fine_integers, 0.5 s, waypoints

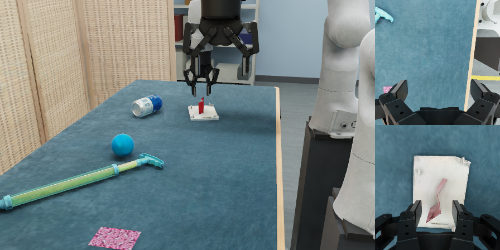R 457 -330 86, -2 1 -100, -94 -33 2, 42. L 328 249 302, -2 -1 -100, -100 -3 2, 85. Camera 255 967 473, 18 -91 -37, -98 -19 0
45718,-33003,8648,25569,-18159,-343,4153,32803,24906,30234,22385,-21667,-122,8488

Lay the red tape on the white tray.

45020,-33040,13257,25431,-18404,-76,8498,32799,24906,30230,22384,-21666,-124,8490
